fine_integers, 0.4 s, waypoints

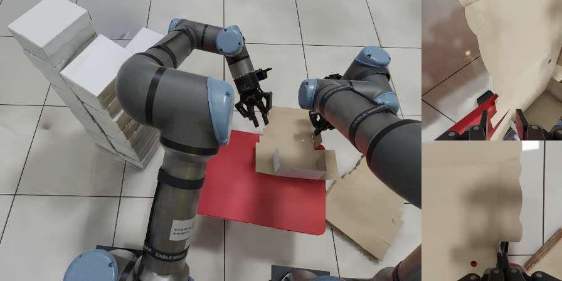R 511 -313 30, -19 12 -97, 0 -99 -13, 2. L 524 -122 30, -71 -45 -54, 0 -76 64, 35. Camera 25 16 886, 43 3 -90, 11 -99 2
51090,-31303,3017,-30021,-236,2845,181,52387,-12197,3007,22800,-3451,-9549,3499

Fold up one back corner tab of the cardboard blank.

51182,-30934,3277,-32149,65,2896,2116,52380,-12207,3015,22797,-3453,-9552,3484
